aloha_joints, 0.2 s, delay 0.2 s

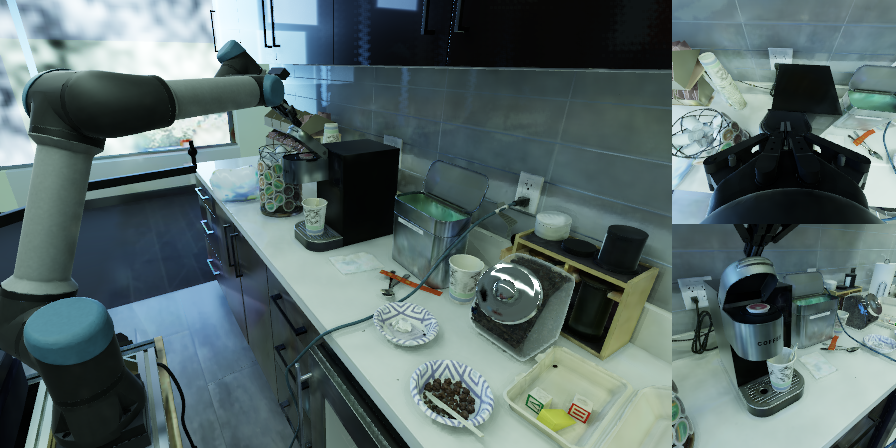R joints -146 -64 64 -130 -110 22, 638 488 418, 70 6 -72, 8 -100 0, 1. Camera 154 -648 599, 45 80 -41, 87 -49 0
[-2.552, -1.123, 1.120, -2.271, -1.916, 0.381, 0.02]

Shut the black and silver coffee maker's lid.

[-2.524, -1.173, 1.306, -2.371, -1.921, 0.405, 0.00]
